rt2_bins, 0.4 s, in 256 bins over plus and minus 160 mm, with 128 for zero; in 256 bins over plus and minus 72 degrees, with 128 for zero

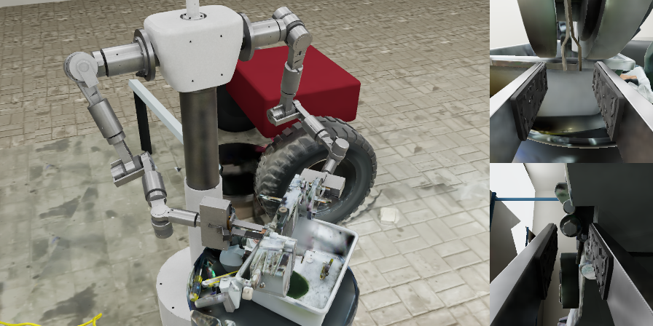R 607 -81 267, 70 71 0, 0 0 -100, 23. L 424 245 123, 62 -79 1, -79 -62 0, 35. Camera 1541 -624 1254, -73 39 -57, 47 88 0

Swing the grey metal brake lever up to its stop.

0 128 128 127 128 128 128 192 135 119 128 128 127 128 174
